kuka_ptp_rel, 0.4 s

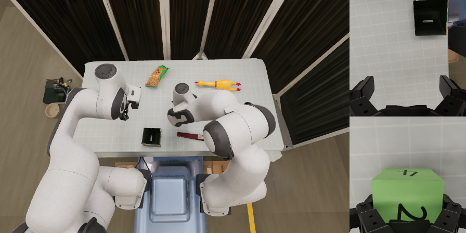R joints 13 21 13 -136 -12 156 79, 442 -12 40, 0 -1 -100, -100 -4 0, 69. L joints -1 -40 0 -153 1 113 45, 335 246 320, 0 2 -100, -100 3 0, 85. Camera 27 1 1123, 33 2 -94, 7 -100 1

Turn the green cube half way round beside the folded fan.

R: PTP_REL {A1 0.23, A2 -0.22, A3 -0.10, A4 0.08, A5 -0.30, A6 -0.40, A7 0.40}
R: GRIP(19.5)
